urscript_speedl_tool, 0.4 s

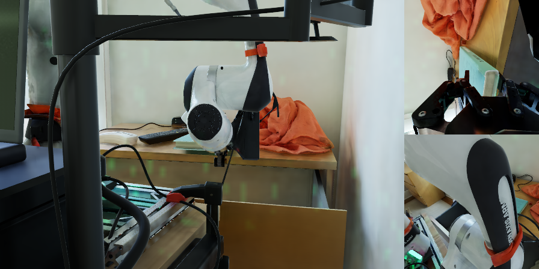R 61 243 1122, 17 33 93, -2 94 -33, 46. Camera 280, 0 19 98, 100 -1 0

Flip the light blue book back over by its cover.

speedl(in_tool([0.002, 0.015, 0.007, 0.00, -0.01, -0.01]), a=5)
rq_move(115)
